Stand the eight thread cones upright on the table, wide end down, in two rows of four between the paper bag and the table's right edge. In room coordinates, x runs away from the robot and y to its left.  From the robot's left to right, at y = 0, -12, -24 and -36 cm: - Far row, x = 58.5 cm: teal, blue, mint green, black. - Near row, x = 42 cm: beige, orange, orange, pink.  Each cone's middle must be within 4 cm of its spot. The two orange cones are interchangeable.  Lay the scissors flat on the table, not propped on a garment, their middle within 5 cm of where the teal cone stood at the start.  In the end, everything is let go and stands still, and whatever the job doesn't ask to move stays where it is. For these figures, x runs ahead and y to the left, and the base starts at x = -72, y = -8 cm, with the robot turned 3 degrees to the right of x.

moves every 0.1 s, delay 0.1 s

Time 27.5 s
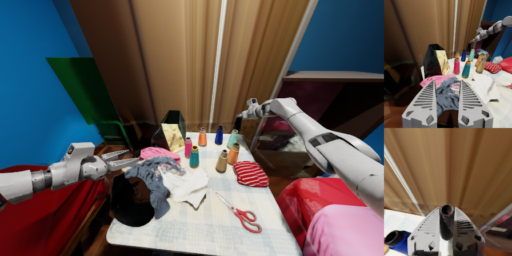C533 R600610453494559581600500507044e595567303 L428601342550546573582500443076e401577198 E500533

R496537505500500500500
R497531501
R498522500
R499517499
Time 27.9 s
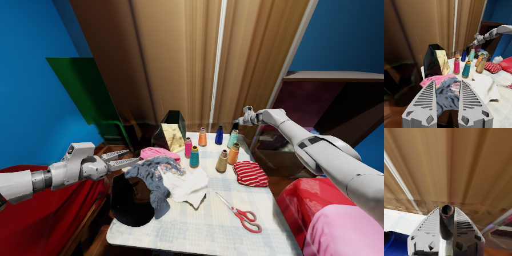C533 R599623456494558581600500507044e589569305 L428601342550546573582500443076e401577198 E500533

R499513499
R499511499
R499508499500500499534
R499505499500500499534
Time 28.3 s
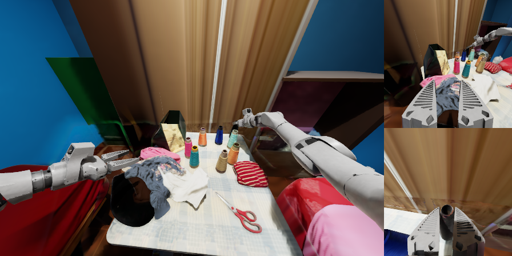C533 R599627456494558581600500507049e588570305 L428601342550546573582500443076e401577198 E500533

R499504498499500500522
R500502499
hold
hold
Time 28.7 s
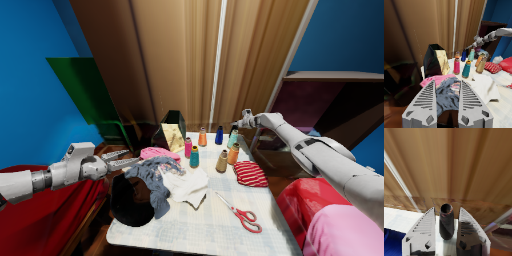C533 R599628455495558581600500506076e588571304 L428601342550546573582500443076e401577198 E500533

hold
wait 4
R499490496
R498481493
R494468483501499500500
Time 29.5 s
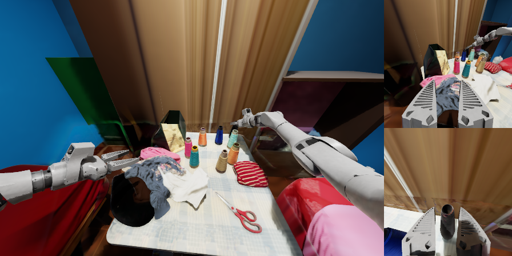C533 R598625455494559581600500507076e590571304 L428601342550546573582500443076e401577198 E500533

R489463474
R474473466499497499500
R461486462499495499500
R451496457499495499500
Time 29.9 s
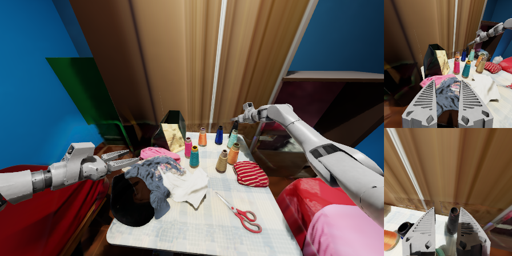C533 R590611445492558581600500510076e597574296 L428601342550546573582500443076e401577198 E500533

R448501455499496499500
R448506454499497500500e491530475
R450507455499497501500e488529476
R461509464
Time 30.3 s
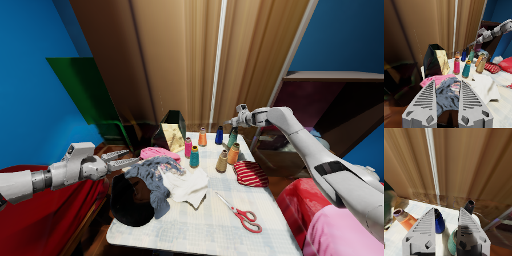C533 R571609429489558581599499514076e597583288 L428601342550546573582500443076e401577198 E500533

R473507474
R488503487
R496502495e505501495
Re507498497
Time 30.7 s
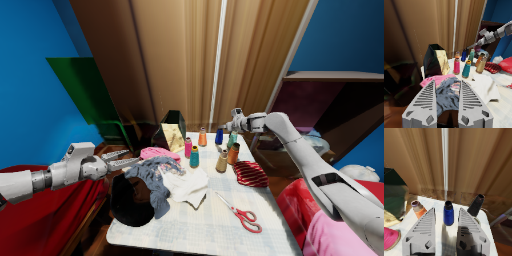C533 R561611420487559580599500516076e594589283 L428601342550546573582500443076e401577198 E500533

R502499500
R502498501
hold
hold
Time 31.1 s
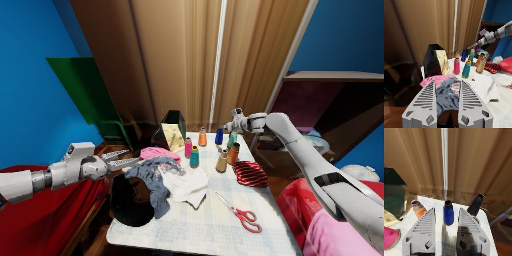C533 R561611420487559580599500516076e595588283 L428601342550546573582500443076e401577198 E500533

R500504506501499500500
R499510511
R499520522
R498526530
R497527534
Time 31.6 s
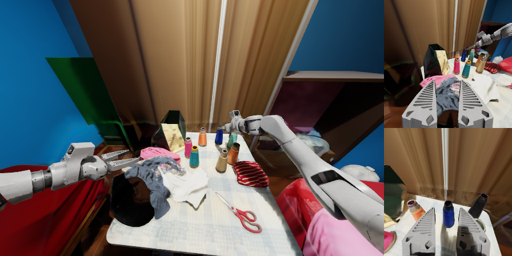C533 R561618426486559580599500517076e594588285 L428601342550546573582500443076e401577198 E500533

R497526535
R497519528501501500494
R498511520501500500494
R498505510500500500488
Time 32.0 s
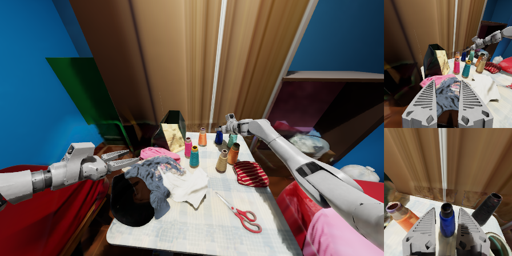C533 R559628437487558580599500517072e589586290 L428601342550546573582500443076e401577198 E500533

R500501504500500500488
R500499501500500500488
R501500501500500500488
R500500501500500500488
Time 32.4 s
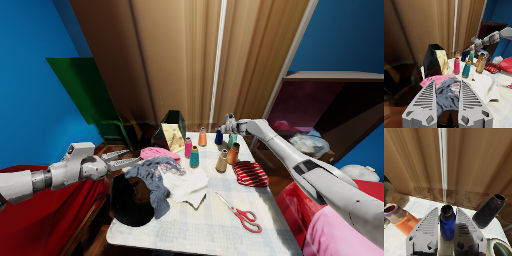C533 R559629439487558580599500516052e588586291 L428601342550546573582500443076e401577198 E500533

R500500500500500500488
R500500500500500500488
R500500500500500500494
R500500500500500500494
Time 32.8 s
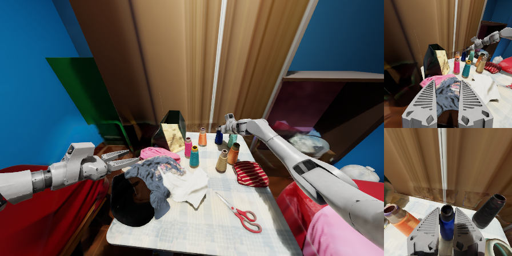C533 R559629439487558580599500516048e588586291 L428601342550546573582500443076e401577198 E500533

R500492500500500500494
R500483500500500500504
R501475501
R501473501
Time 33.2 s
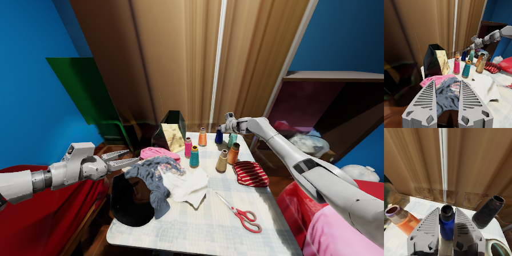C533 R559625439487559580599500517048e588585292 L428601342550546573582500443076e401577198 E500533

R501483501
R501492501
R501497501
R501497501
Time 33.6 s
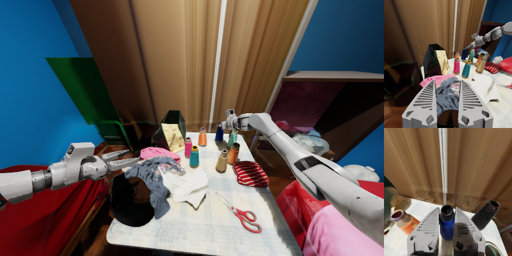C533 R559621439487559580599500517048e588584293 L428601342550546573582500443076e401577198 E500533

R500497500
R501499500
hold
hold
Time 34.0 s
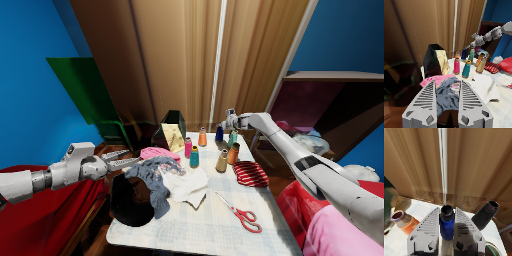C533 R559620439487558580599500517048e588583294 L428601342550546573582500443076e401577198 E500533

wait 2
R492498506
R485496511
R473493521
R468492530
R463494537
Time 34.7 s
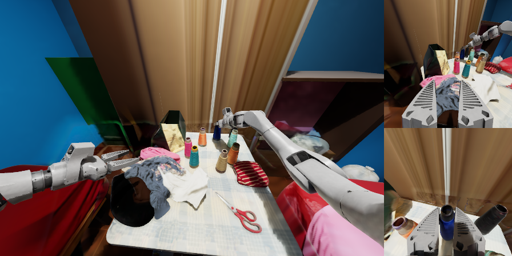C533 R553619444487559580599500516048e582581299 L428601342550546573582500443076e401577198 E500533

R460499540
R468506533
R478510525
R489514514
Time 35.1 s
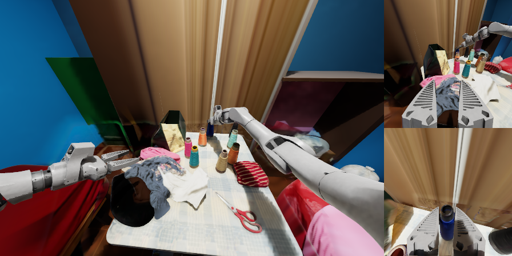C533 R541622457487559580599501516048e569573308 L428601342550546573582500443076e401577198 E500533

R493514507
R496512503
R497510501
R498507501
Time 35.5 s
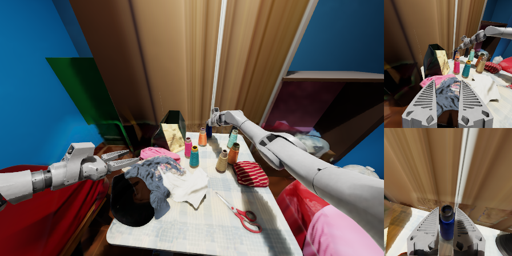C533 R539627460487559580599501516048e563571310 L428601342550546573582500443076e401577198 E500533

R498506500
R498503500500499499529
R498502500500499499529
R499501500500499498520
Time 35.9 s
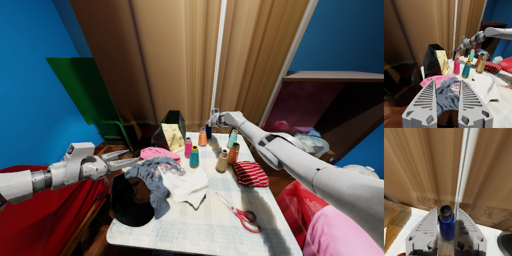C533 R539628460486558580599501516065e563571310 L428601342550546573582500443076e401577198 E500533

hold
hold
R499502499
R499502499
